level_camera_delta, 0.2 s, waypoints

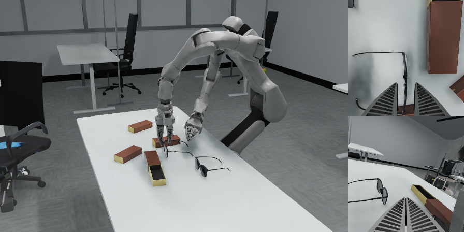R 83 755 1707, -23 17 -96, -94 -29 18, 0. L -50 788 1735, -2 100 9, -98 0 -19, 33. Camera 861, 0 34 94, 100 0 0

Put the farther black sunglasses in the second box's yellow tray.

R499500500500500500500 L500526502500501500489
